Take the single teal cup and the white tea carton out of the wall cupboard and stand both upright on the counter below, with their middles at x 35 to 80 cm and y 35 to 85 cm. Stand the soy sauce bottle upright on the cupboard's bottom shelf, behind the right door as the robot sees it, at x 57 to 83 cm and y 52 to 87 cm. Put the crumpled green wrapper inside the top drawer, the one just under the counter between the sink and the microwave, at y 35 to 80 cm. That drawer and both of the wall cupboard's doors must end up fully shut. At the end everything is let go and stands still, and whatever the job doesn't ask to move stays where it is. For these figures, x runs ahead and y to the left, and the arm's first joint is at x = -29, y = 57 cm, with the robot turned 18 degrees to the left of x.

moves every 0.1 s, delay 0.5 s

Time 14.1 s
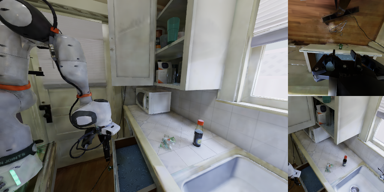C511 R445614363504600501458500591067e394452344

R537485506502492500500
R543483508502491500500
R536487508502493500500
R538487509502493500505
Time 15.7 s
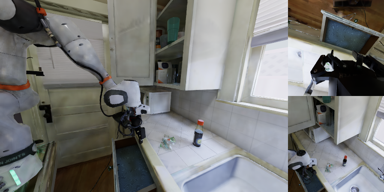C511 R489589365510599504437503578079e395452340

R541488514504492501500
R547485515505491500500
R539488514505492500500
R537490514505493500500
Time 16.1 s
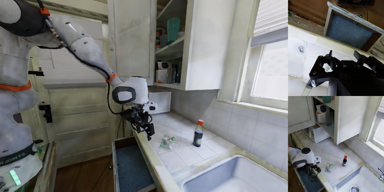C511 R500584365510599505433503574089e399454340

R534491514505493501500
R532491515505493501500
R531491515505493500500
R527493515505494500500
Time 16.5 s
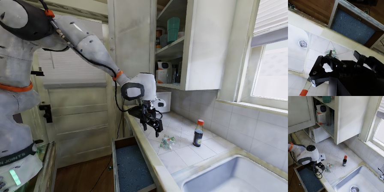C511 R510580366511599506429503570089e403457340

R522495514505495500500
R518496514505496501500
R516496513505496501500
R515496513505496501500
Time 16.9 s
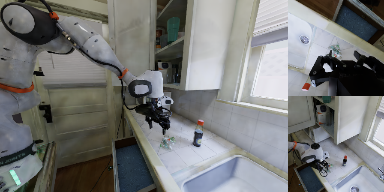C511 R519577367511599507426503567089e407460340

R515496513505495500500
R515496513505495500500
R512496513505496500500
R509497513505497501500
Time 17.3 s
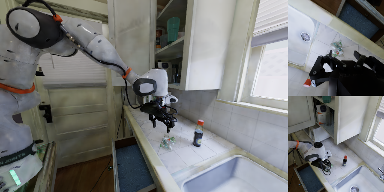C511 R524575367511599508424503565089e410462340

R507498513505497501500
R505499513505497501500
R505499513505497500500
R504499512505497500500
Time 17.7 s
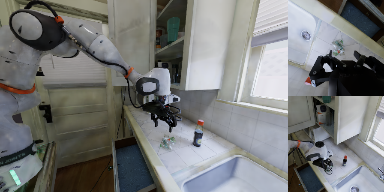C511 R527574367511599508423503564089e412464340

R504499510504498500500
R503500506
R502500503
hold
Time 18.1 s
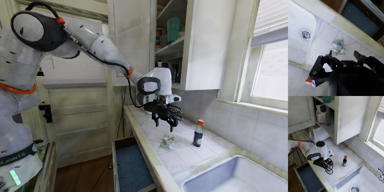C511 R528574368510599509423503563089e413464340

hold
hold
hold
R503514499499498500500
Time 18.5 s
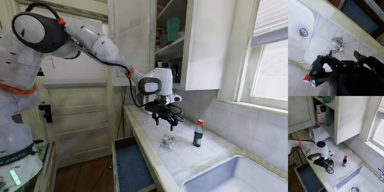C511 R529574370510599512421500562089e414465340

R508528498499497500500
R510532497500497500500
R514541498500497499500
R516545500500497498500
R516540502500498498500
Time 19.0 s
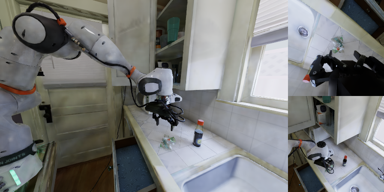C511 R529574371510599513421500562089e414466340

R514537504
R513533505500499497500
R512527504500499497500
R510522504500500497500
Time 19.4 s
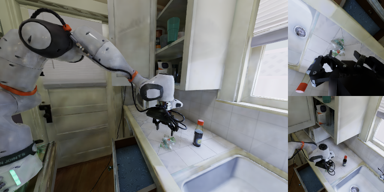C511 R530583370507599513419498559089e418470340

R509516503499500497500
R509512503499500496500
R508507502499500496460
R507504502499500497460
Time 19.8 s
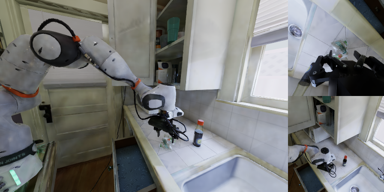C511 R531594371506599513419497558089e423476341

R505501501499500497460
R505500501499500497460
R504501501499500497460
R503502501499500497460
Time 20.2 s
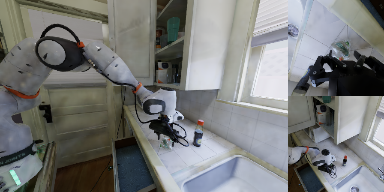C511 R533599371507599514418497558087e425479341

R503502500499500498460
R501502500
hold
hold
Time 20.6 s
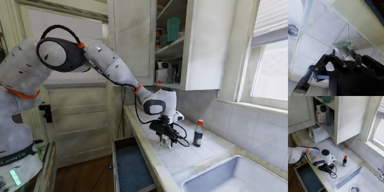C511 R533599371507599514419498558067e426480341

R499501498
R495492496
R492482493
R489471491
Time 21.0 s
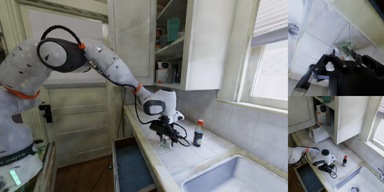C511 R534600372509599514418499558067e426480341

R485461489
R484461489
R482465490
R482476491
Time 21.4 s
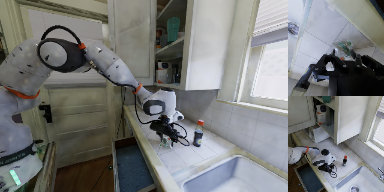C511 R534599372509599514418500557067e426480341

R484485492500500503490
R486490493500500503490
R488492494500500503490
R489492495
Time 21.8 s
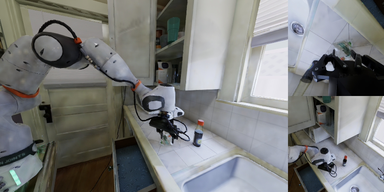C511 R534593371512598513418502558067e423476341

R490491495
R491491496
R493493497
R495496500
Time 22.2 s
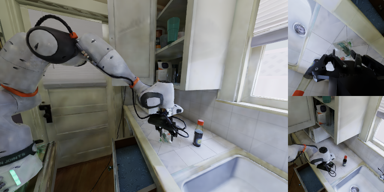C511 R533590370512598513418502558067e421473340

R498499501
R499502502
R501503503
R502502503
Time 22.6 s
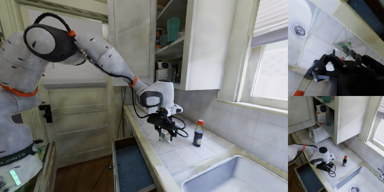C511 R531588369510599513419501558067e420472340

R503501503
R503501502
R503501501
R503501500
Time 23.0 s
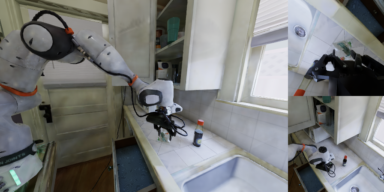C511 R530587368509599512418500558067e419470340

R503501500
R503501501
R503501501
R503501502
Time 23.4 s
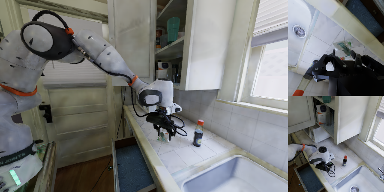C511 R529587369509599513418500558067e419470340

R503501501
R503501501
R503501501
R503501501
R502501500
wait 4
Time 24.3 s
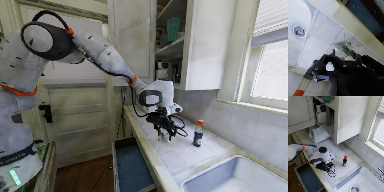C511 R530587369509599513418500558067e419471339

R486498495500505500490
R472496491500509500490
R468496489499510500490
R456492485499512500490
R448488482498514500490
R441486479498517500490
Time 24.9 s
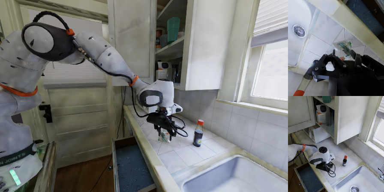C511 R530588369509599513418500558067e419471339

R449487482498514500490
R447487483499514500490
R445487483499515500490
R441488481499516500490
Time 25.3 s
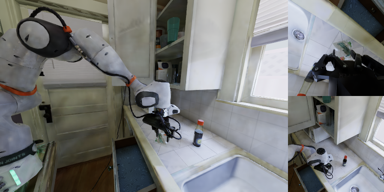C511 R525589367510599513423499564067e416468339

R450489484499513500490
R448488484499514500490
R447488484499515500490
R442488483499517499490
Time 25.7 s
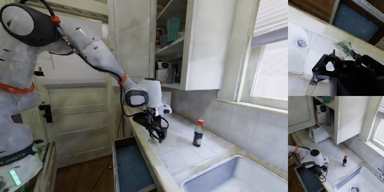C511 R514587363512599512431499573066e408460338

R451490486499513499490
R449495486499513499490
R448502485499514499490
R445507483499516500490
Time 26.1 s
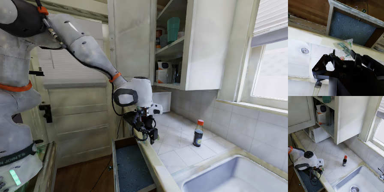C511 R503585359512599510441499580066e400454338

R454521486499513500490
R464531489499510500490
R474540493499507499490
R483532495499505499490
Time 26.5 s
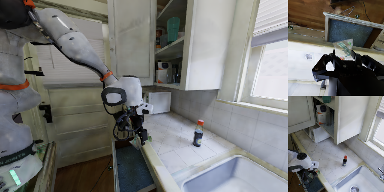C511 R492584356514599509451499587066e392450337

R490537498499504500490
R495540500499503500490
R497546501
R498538501
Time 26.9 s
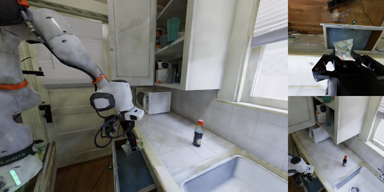C511 R482590352514599507461499592066e389449336

R500541502
R502542503
R503546503
R502538502
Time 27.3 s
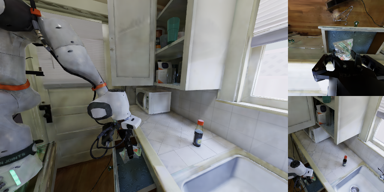C511 R479601351515599506462500593066e395452338

R503540501
R504542500
R504546500
R503538500
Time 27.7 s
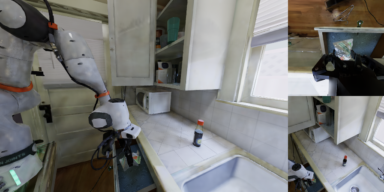C511 R479612352515599505464501593066e405458339

R503539500
R503536501
R503533501
R502525501
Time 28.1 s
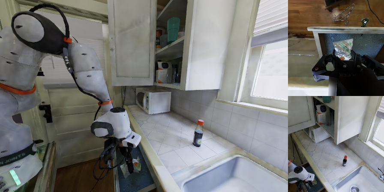C511 R479624352515599505464501593066e414466340

R502522500
R502518500
R502516500
R501513500
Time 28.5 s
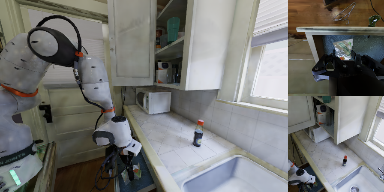C511 R480635352515599505464501593066e422475341

R501511500
R500510500
R500510500
R500507500
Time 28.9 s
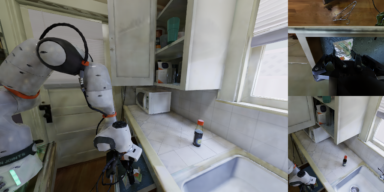C511 R480642352515599505465501594066e426481341

R499507500
R499506500
R499504500501499500523
R499503500501499500523
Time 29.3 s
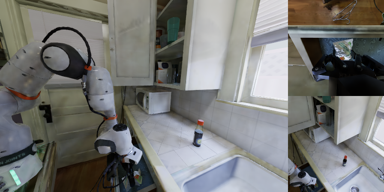C511 R481646352515599505465501594066e428484341

R499501500501499500523
R499500499500499499516
R498499500500499499507
R498499500
